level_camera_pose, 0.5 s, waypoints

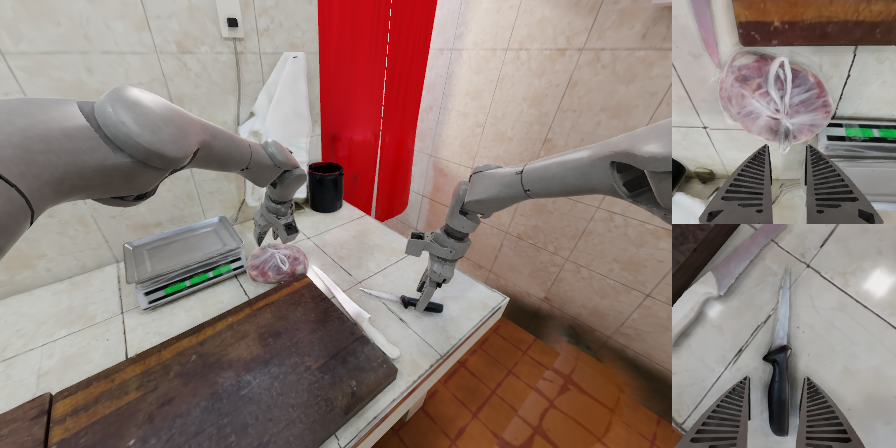R 246 603 548, -16 99 5, 30 0 95, 67. L -219 508 706, -33 85 41, -78 0 -62, 47. Base. Camera 643, 0 54 84, 100 0 0
R562651387484599505530500595067 L445627427467585541422500438047 B500500500

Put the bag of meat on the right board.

R562656387483598505529500596068 L445632426467585541422500437048
